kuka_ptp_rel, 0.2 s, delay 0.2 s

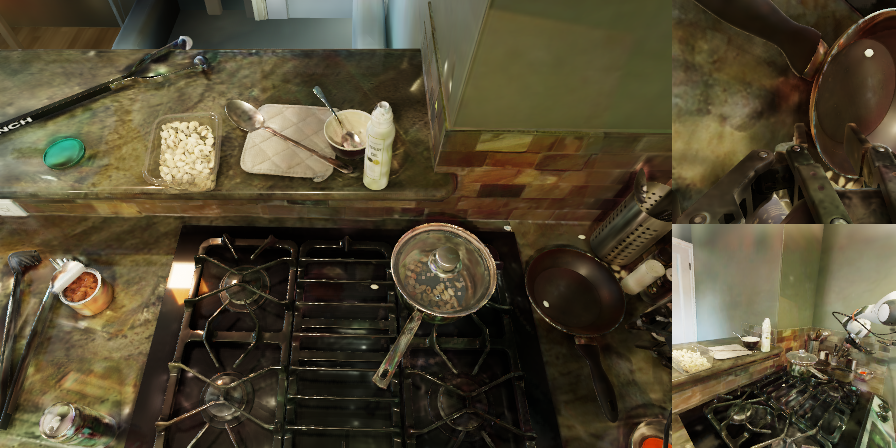R joints -50 39 -5 -80 36 117 -11, 521 -531 100, 40 24 -89, 77 44 47, 33. Camera 230 0 875, 54 4 -84, 6 -100 -1

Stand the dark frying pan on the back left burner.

PTP_REL {A1 0.06, A2 -0.02, A3 -0.09, A4 -0.02, A5 0.04, A6 -0.01, A7 -0.02}
GRIP(33.9)
